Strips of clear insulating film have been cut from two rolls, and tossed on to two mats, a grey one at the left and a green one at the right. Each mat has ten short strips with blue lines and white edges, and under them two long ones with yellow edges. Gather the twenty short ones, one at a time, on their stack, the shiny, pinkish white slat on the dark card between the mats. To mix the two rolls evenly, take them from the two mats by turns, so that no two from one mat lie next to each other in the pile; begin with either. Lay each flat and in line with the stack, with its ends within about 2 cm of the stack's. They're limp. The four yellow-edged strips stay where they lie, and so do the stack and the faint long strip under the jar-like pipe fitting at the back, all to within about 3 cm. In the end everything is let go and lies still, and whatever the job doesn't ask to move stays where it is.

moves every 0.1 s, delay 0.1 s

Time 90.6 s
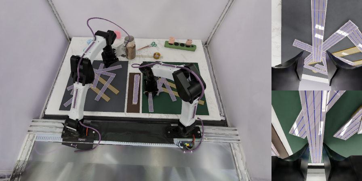C561 R524719357502600498600498502027 L449706416502600509530508405044

R497430502
R491432510502502502500
R489440513501504502500
R483460519499507501500
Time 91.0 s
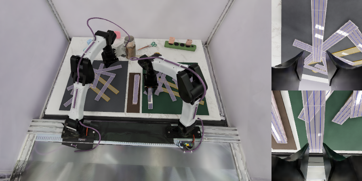C561 R521703361500600501600500503027 L449706416502600509530508405044

R480478523498509499500
R482492520496509498500
R486496514496508498500
R493491506498506500500
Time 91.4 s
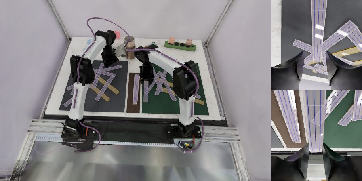C561 R516701369501600499600499497027 L449706416502600509530508405044

R496487502500505501500
R498486500501503501500
R498486500501503501500
R498486500
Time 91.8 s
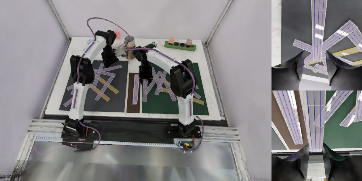C561 R515701369502600498600498495027 L449706416502600509530508405044

R498486501
R498487501
R499490501
R500494500
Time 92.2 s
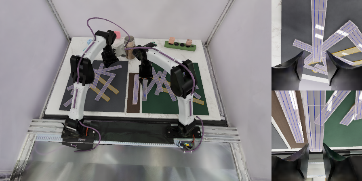C561 R515699369501600499600499493027 L449706416502600509530508405044

R500496499
R500496500
R499496501
R499496501
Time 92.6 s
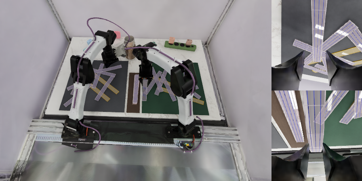C561 R515699369502600498600498493027 L449706416502600509530508405044

R499497501
R499497501
hold
hold
hold
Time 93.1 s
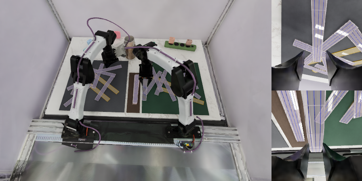C561 R515698369501600499600499493027 L449706416502600509530508405044

hold
R496501501 L500504500499500500500
R492501502 L500508499498500500500
R480503505 L499516499495500501500
R471507507 L499524498492500502500
R467517508497501498500 L499531497490500503500
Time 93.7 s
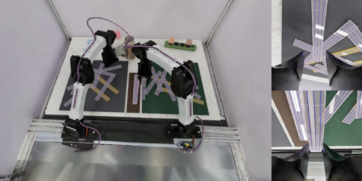C561 R510694371498600504600503494027 L449705417503599510530509405044

R468528506495501496500 L498542493487500504500
R480536502493502495500 L496543489486500504500
R488537501494502496500 L496536489489500503500
R496539499495502497500 L497527492492500502500
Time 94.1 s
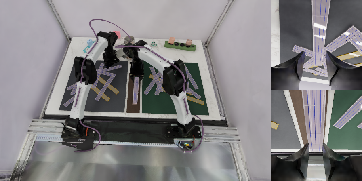C561 R501699373499600501600501495027 L449712417500600503529503404044

R499540501497502498500 L498522493494500502500
R501544500497501498500 L498523494494500502500
R501546500497501497500 L498524494494500502500
R500541501498501498500 L498525494494500502500
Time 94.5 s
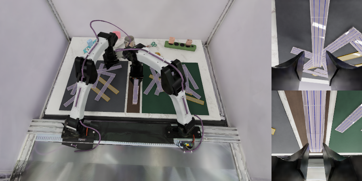C561 R501705373499600501600501494027 L449712417500600503529503404044

R500538501 L498526494494500502500
R501534500497501498500 L498527494494500502500
R502530499497501497500 L498527493494500502500
R502527499497501497500 L497527492494500502500
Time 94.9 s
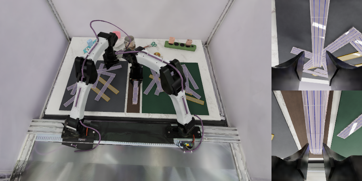C561 R500709373498600502600502494027 L449712417500600503529503404044

R503525498497501497500 L497527493494500502500
R504525497496501497500 L498524494495500501500
R504525496496501496500 L499520496496500501500
R504524496496501496500 L499520496496500501500
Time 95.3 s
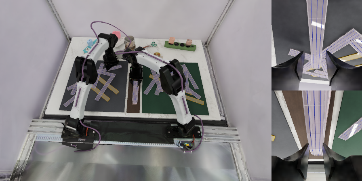C561 R500709374498600502600502493027 L449714416500600501529501404044

R504522497496500497500 L498518496496500501500
R503515498498500498500 L499516496496500501500
R502505500 L499513497497500501500
R500498501 L499508497
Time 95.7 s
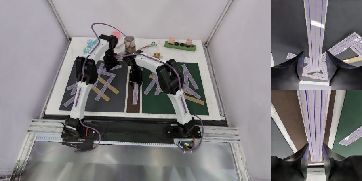C561 R501716372501600498600499493027 L448718415499600499529499404044

R500496502 L499502499
R500496501
R500496501
R500496501
R500496501
R500496501
R500496501
R500496501
R500496501
R500497501
R500497501
R500497501
R500497501
R500497501
R500497501
R500498501
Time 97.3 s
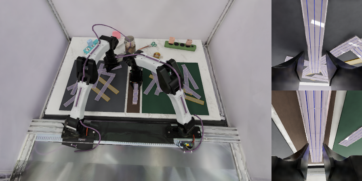C561 R500716372501600498600499493027 L448719415499600498529499404044

hold
hold
hold
hold
R500500500500500500518 L500500499500500500476
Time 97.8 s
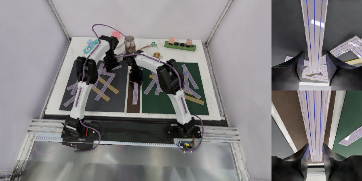C561 R500715373501600499600499493027 L448719415499600498529499404044

R500500500500500500518 L500500499499500500476
R500500500500500500515 L499500501500500500482
L498499503501500500494
L499499503501500500494
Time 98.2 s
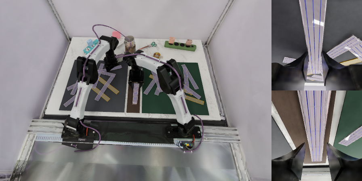C561 R500715373501600499600499493044 L449719414499600497529497404027

L499499503501500500494
L499499503501500500504
R500495500 L499499503
R500490500 L499499503
R501478501 L499494503502500500500
R502466501 L499489503503500499500
R514466500500496500500 L499474503506500499500
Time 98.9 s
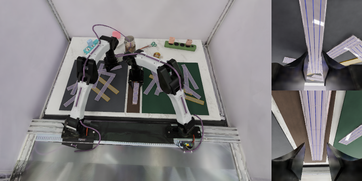C561 R500712373500600500600500493044 L449719414499600497529497404027

R527470498499493499500 L499459503508500498500
R549483496498486498500 L500442502512499497500
R566495497497482497500 L501426502514498496500
R583505496496476496500 L507424493513492495500
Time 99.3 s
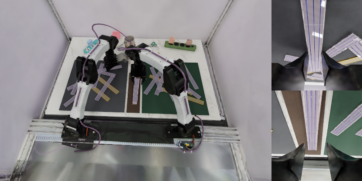C561 R510702374499600502600501501044 L449714415501600501529501404027

R587507500497472497500 L514430483510486495500
R588506503499468499500 L526449464502474497500
R587506505500466500500 L537464448495465498500
R587506505500464501500 L550475432490454500500
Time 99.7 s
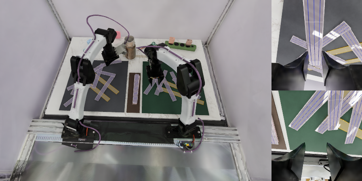C561 R538702373501600498598499522044 L454701411503600508545505411027

R587507505500464500500 L556479422488446502500
R587509505499463500500 L556480418491440502500
R586510505499463500500 L554480416494436502500
R576511504499465500500 L547479424499439501500
